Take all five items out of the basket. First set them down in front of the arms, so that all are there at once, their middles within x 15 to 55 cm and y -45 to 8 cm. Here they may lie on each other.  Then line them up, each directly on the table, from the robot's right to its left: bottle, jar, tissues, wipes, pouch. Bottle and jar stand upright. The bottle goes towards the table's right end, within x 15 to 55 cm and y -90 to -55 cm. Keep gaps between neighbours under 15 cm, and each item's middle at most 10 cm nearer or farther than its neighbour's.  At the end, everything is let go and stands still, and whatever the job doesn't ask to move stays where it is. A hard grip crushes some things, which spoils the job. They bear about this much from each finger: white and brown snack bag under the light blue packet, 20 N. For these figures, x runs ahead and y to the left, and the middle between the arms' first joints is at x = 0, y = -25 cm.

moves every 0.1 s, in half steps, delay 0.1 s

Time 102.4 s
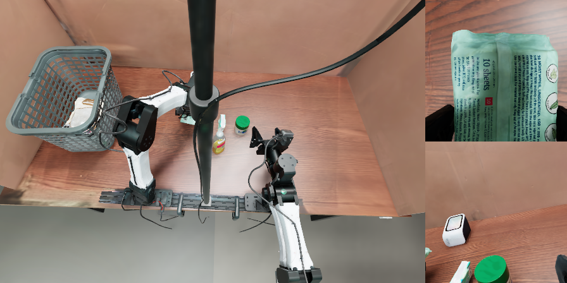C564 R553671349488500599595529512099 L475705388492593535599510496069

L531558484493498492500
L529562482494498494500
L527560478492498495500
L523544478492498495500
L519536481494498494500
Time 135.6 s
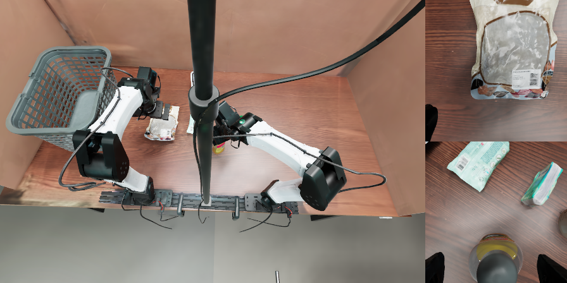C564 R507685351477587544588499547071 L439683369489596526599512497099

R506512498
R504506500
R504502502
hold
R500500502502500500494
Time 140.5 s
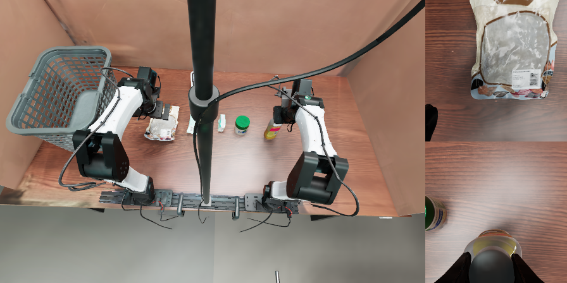C564 R574681371501590545600499500030 L439683369489596526599512497099

R546486553510508499500
R539492550512510499500
R539496550510510499500
R535494540508510499500
R524494532510508499500
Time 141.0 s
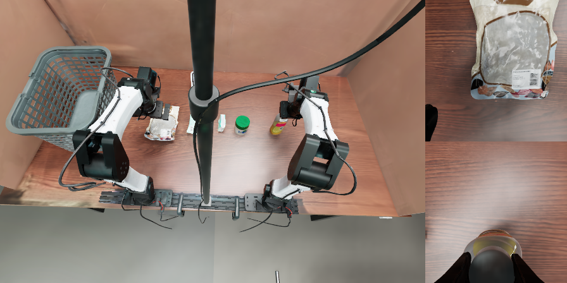C564 R581684377503590544600499495030 L439683369489596526599512497099

R518494527512506499500
R513498521510506499500
R509510511504506502500
R508518505
R506524502
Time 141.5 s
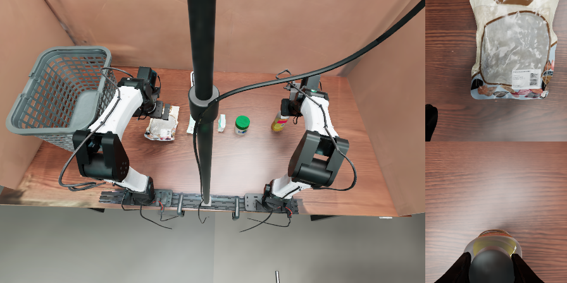C564 R582684380504587548600498494030 L439683369489596526599512497099

R506526502
R506520502
R506514502
R506508502
R506506502
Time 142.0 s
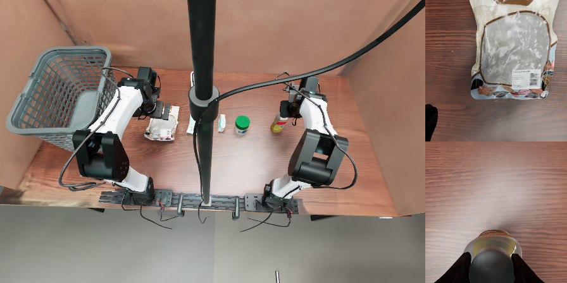C564 R582686380504588548600498494030 L439683369489596526599512497099

R506506502
R506506502
R504506500
hold
hold
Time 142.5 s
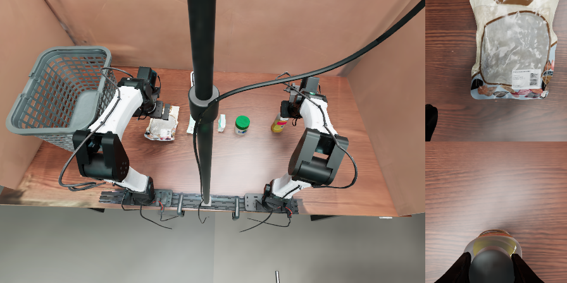C564 R583687380505588548600499492030 L439683369489596526599512497099

hold
hold
R498498502502500500540
R498498502502498500540
R498500498500498500526
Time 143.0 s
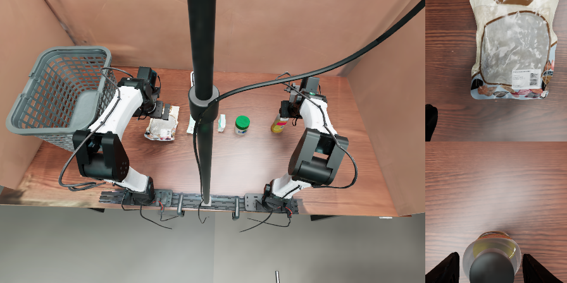C564 R583687381505587549600499491069 L439683369489596526599512497099

R498502496498498500506
R498502496
hold
R498502496
hold
R497480484
R496458472
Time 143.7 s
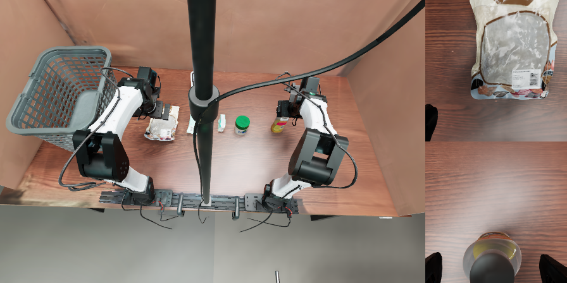C564 R583687380504588548600499492074 L439683369489596526599512497099

R500428462504500498507
R503398460512500495506
R505386448516498495521
R506384435518498493519
R505414460518496493509
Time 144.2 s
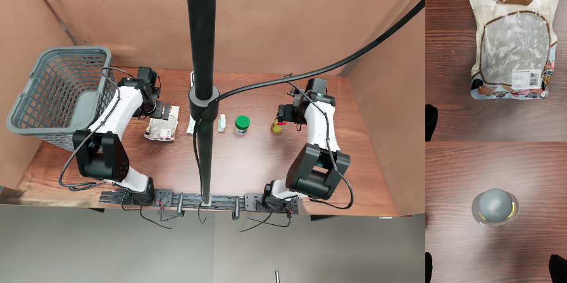C564 R582679366503591542600501490094 L439683369489596526599512497099

R506440494516496493500
R503464510510496495500
R503472512508498497500
R505472512508498497500
R505472512508498497500
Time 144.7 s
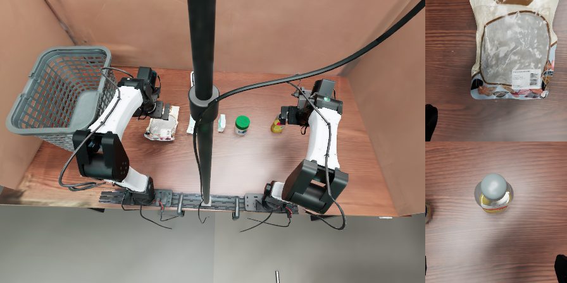C564 R582672361504589546600500491098 L439683369489596526599512497099

R505478510506498498500
R502488506
R500494502
hold
hold
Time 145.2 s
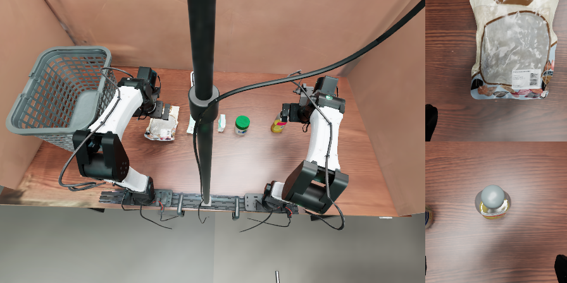C564 R582669363504587548600499492098 L439683369489596526599512497099

hold
hold
hold
hold
hold
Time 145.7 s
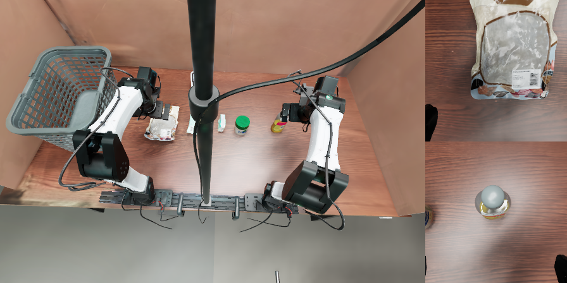C564 R582669363504587548600499492098 L439683369489596526599512497099

hold
hold
hold
hold
hold
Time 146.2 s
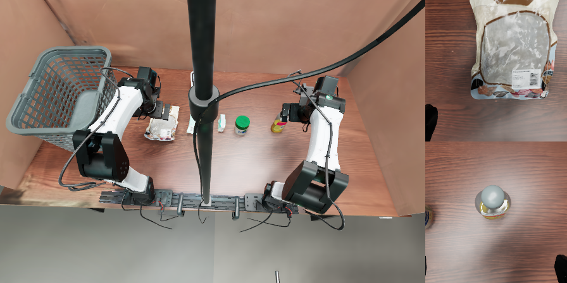C564 R582669363504587548600499492098 L439683369489596526599512497099

done
